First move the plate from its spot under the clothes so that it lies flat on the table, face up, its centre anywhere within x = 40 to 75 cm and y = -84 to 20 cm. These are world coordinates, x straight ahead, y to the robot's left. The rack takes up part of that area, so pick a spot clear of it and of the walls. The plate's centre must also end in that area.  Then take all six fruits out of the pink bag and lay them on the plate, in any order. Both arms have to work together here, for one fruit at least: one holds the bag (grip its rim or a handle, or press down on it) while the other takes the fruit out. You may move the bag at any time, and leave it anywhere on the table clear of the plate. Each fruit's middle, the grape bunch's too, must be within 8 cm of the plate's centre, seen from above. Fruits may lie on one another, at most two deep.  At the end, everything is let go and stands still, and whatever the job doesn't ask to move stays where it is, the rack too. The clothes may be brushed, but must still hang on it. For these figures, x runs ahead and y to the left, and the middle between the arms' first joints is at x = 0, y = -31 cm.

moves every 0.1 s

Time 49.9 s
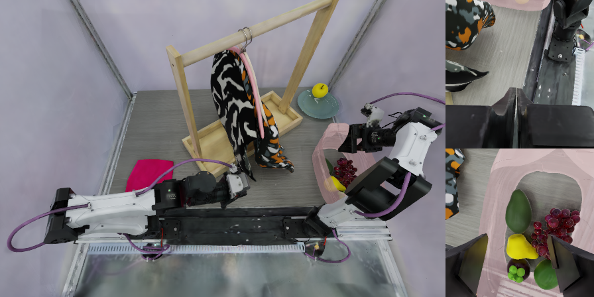C560 R614670347471580553596523519076 L514659299591535523523503403000

R498500499
hold
R501502501
R502502501
R502502501
R502501501
R502501501
R502501501
R502501501
R502501501
R502501501
R502501501
R501501501
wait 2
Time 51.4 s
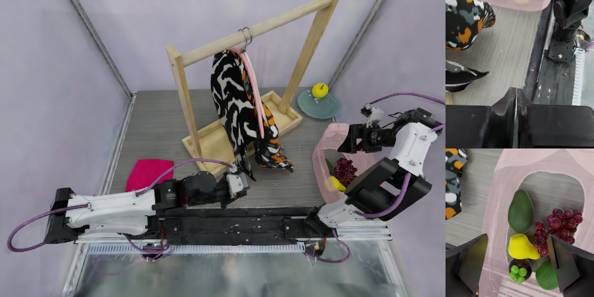C560 R613669347470579553595523519076 L514659299591535523523503403000

hold
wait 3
R499507500499501500500
R499513500498502500500
R496532500495504500500
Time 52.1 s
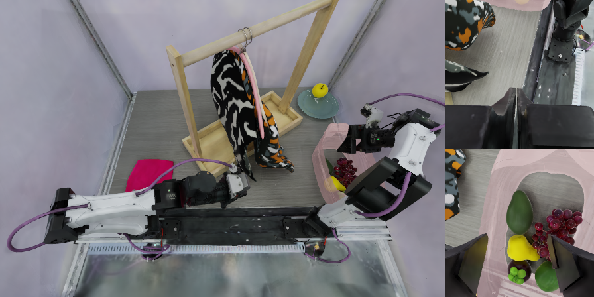C560 R614672347470580552595524518076 L514659299591535523523503403000

R494546500493506499500
R490556501494504499500
R491558504498503497500
R494554505501502496500
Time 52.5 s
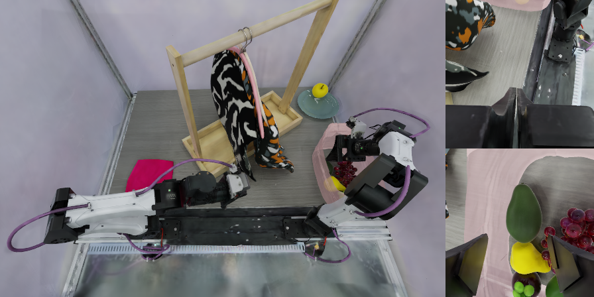C560 R609687345469583546595528513076 L514659299591535523523503403000

R496551505503502495500
R499540504504501495500
R501533502504501495500
R502525501504500496500
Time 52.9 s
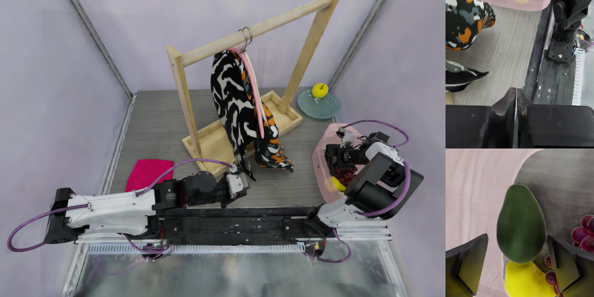C560 R607702344471583547596527512075 L514659299591535523523503403000

R501521498502500497500
R500517496
R498514494
R498512492
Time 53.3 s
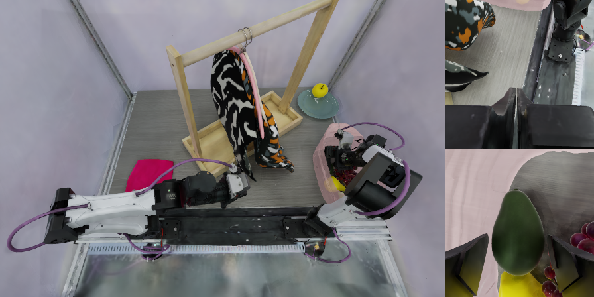C560 R607705345473581552596524514074 L514659299591535523523503403000

R497511491497500500500
R497511490496500500500
R497510490496500500500
R497510490495500500500
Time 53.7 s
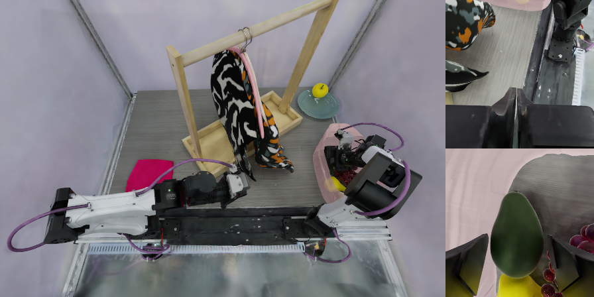C560 R607705346473581553596523514074 L514659299591535523523503403000

R497510489495500500500
R496508490495500501460
R497506491496500501460
R497504493497500501460
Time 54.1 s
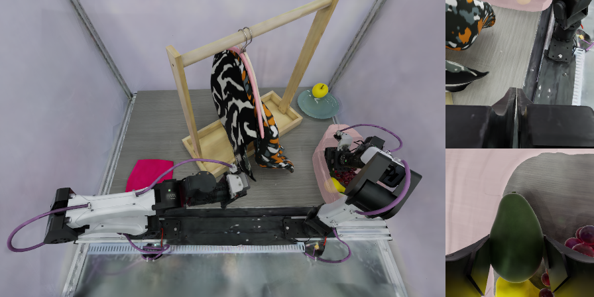C560 R608707345474582551597522514060 L514659299591535523523503403000

R497502495497500501460
R497502495497500501460
R497502495497500501460
R497502495
R497502495
R497502495
R497502495
R497502496
R497502496
R497502496
R497502495
R498497496
R499492497
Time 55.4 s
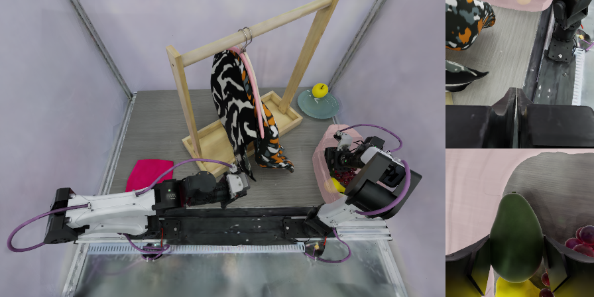C560 R607707344474582551597522513059 L514659299591535523523503403000

R502479498
R505466500
R511448505
R518433514506499498490
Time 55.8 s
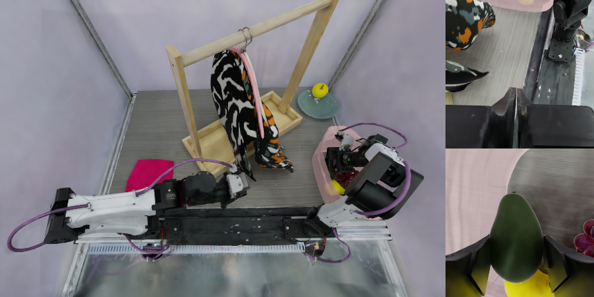C560 R607702340471585543596528510059 L514659299591535523523503403000

R519424517508499497490
R516422514508499497490
R512421512508498498490
R510421511507498498490
